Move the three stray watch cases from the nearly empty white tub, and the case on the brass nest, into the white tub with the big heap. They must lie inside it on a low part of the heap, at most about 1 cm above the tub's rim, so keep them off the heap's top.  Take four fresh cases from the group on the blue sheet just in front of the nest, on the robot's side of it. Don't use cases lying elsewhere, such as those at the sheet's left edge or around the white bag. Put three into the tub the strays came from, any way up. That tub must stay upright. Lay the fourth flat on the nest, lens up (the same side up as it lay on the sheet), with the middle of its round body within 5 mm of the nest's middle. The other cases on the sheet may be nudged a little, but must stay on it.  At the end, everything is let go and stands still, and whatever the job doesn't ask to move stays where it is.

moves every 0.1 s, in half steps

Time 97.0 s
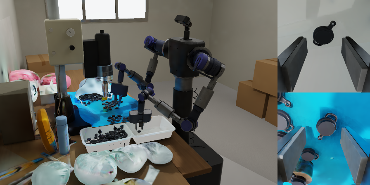C520 R456704727486597481582500442036e523682781 L501727667494594534402500482037e577684600

R496526494 L498522510
R498520495 L500516506
R501516498 L501514503
R501510498 L499512502
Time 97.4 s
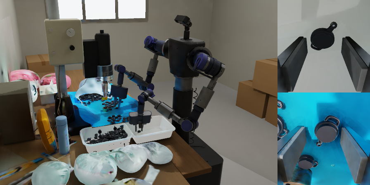C520 R455709726486597481582501442036e524683782 L501730668494594534402500482037e578684601

R501508498 L499510502
R498506499500500500479 L500504500500500500478
R498506499500500500479 L500502500500500500478
R501502496500500500490e508498495 L504502499500500500489
